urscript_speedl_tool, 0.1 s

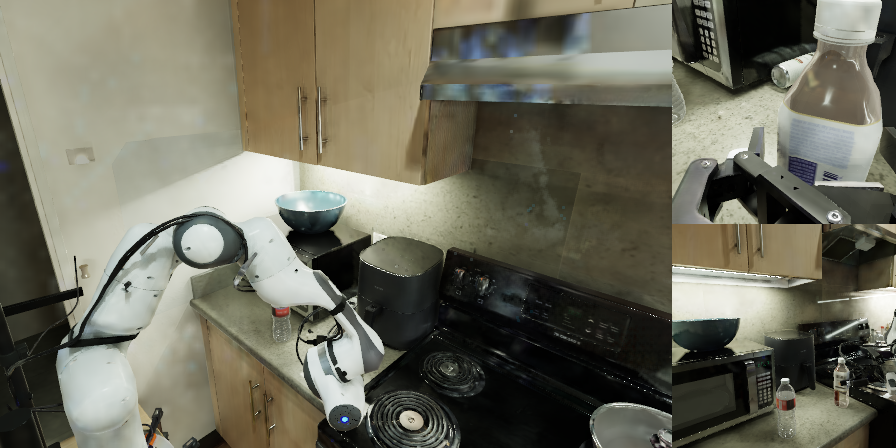R 31 730 931, 3 23 97, 100 -1 -3, 88. Camera 852, 0 35 94, 100 0 0

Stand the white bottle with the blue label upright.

speedl(in_tool([0.000, 0.000, 0.000, 0.00, 0.00, 0.00]), a=5)
rq_move(0)
